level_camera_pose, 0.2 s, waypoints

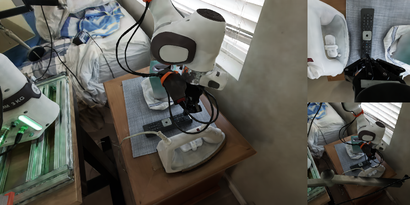R 57 488 374, -16 99 -2, -30 -3 95, 0. Camera 542, -10 74 67, 99 14 0
R514622344484599498470497595000

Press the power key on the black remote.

R517624342479598494470500595000
